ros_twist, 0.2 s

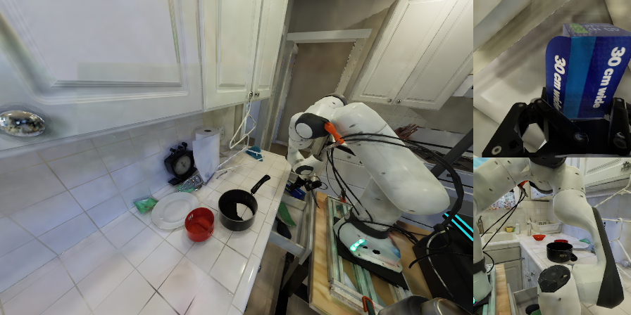R 262 -335 -131, 16 -10 -98, 55 84 0, 72. Camera 321 561 584, 39 -76 -51, -87 -49 7

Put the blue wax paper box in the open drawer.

twist: {linear: {x: 0.007, y: 0.000, z: -0.027}, angular: {x: -0.03, y: -0.01, z: 0.08}}
gripper: {position: 0.031}
